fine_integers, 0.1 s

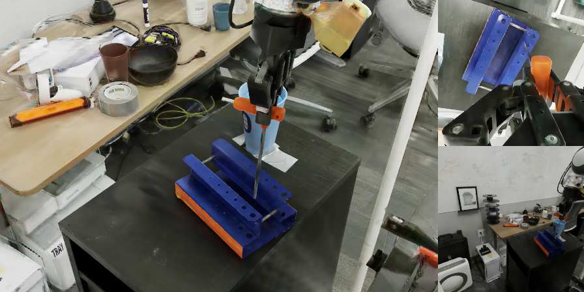R 413 23 252, 1 12 -99, -23 97 12, 19. Camera 87 566 735, 46 -60 -65, -80 -60 0
41346,2346,25180,-3546,30944,1906,1871

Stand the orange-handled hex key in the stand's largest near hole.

40729,3757,24969,-3537,30987,1621,34
